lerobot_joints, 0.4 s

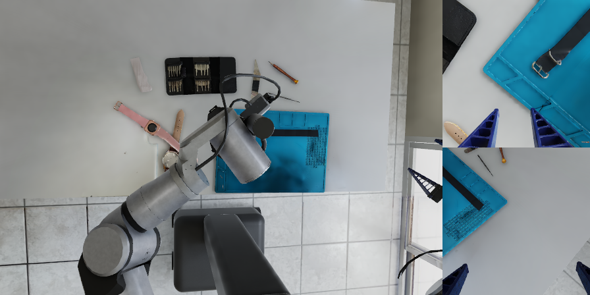R joints -10 -54 -38 -90 -88 96 -144, 383 -426 198, 52 52 -67, 71 -71 0, 103. L joints -68 36 -47 -81 63 89 86, 453 75 87, 13 -16 -98, -76 -66 0, 33. Camera 452 208 846, -7 -16 -99, 1 -99 16
{"right_j1.pos": -10.4, "right_j2.pos": -53.7, "right_j3.pos": -37.5, "right_j4.pos": -89.7, "right_j5.pos": -87.6, "right_j6.pos": 95.6, "right_j7.pos": -144.2, "right_grip.pos": 100, "left_j1.pos": -67.6, "left_j2.pos": 35.5, "left_j3.pos": -46.5, "left_j4.pos": -81.1, "left_j5.pos": 63.1, "left_j6.pos": 88.9, "left_j7.pos": 86.3, "left_grip.pos": 32}

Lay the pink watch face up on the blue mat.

{"right_j1.pos": -10.4, "right_j2.pos": -53.7, "right_j3.pos": -37.5, "right_j4.pos": -89.7, "right_j5.pos": -87.6, "right_j6.pos": 95.6, "right_j7.pos": -144.2, "right_grip.pos": 100, "left_j1.pos": -63.2, "left_j2.pos": 40.9, "left_j3.pos": -41.7, "left_j4.pos": -82.0, "left_j5.pos": 59.9, "left_j6.pos": 93.2, "left_j7.pos": 59.0, "left_grip.pos": 33}
